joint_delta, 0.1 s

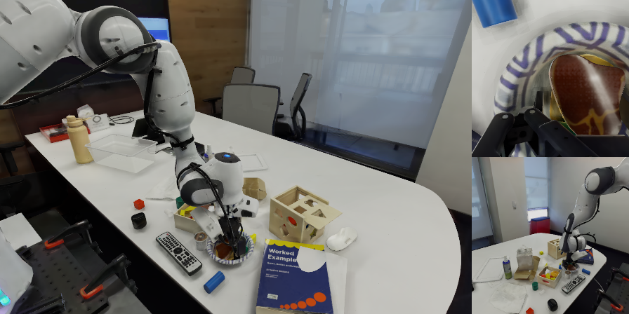R joints -11 57 -4 -113 20 170 -17, 518 -172 9, 0 0 -100, 31 95 0, 75. Camera 34 -595 659, 70 57 -43, 63 -78 -1

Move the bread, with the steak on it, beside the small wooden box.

R500498500497500500500495
